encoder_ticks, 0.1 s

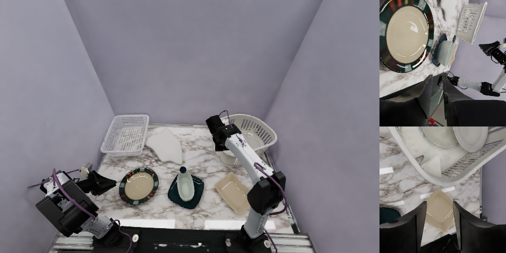R joints 25 102 104 -67 36 18, 377 -219 244, 54 -38 -75, -12 -92 37, 47. L joints 55 84 52 -76 62 22, 198 349 167, 63 -62 -46, 33 -32 89, 19. Camera -127 -23 902, 71 1 -71, 3 -100 2
2336,3206,3229,1280,2455,2248,47,2674,3008,2638,1178,2754,2294,19

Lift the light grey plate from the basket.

2276,3262,3288,1323,2427,2163,48,2674,3008,2638,1178,2754,2294,18
